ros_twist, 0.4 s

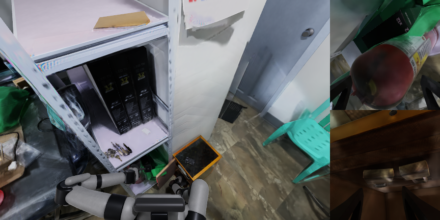R 329 -205 73, 22 -57 -79, 95 31 4, 49. L 302 185 523, 58 2 -82, -82 2 -57, 89. Camera -88 -32 1579, 64 2 -76, 1 -100 -2

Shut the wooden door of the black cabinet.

right_twist: {linear: {x: 0.019, y: 0.082, z: 0.056}, angular: {x: 0.22, y: -0.32, z: 0.24}}
right_gripper: {position: 0.031}
left_twist: {linear: {x: 0.000, y: 0.000, z: 0.000}, angular: {x: 0.00, y: 0.00, z: 0.00}}
left_gripper: {position: 0.089}
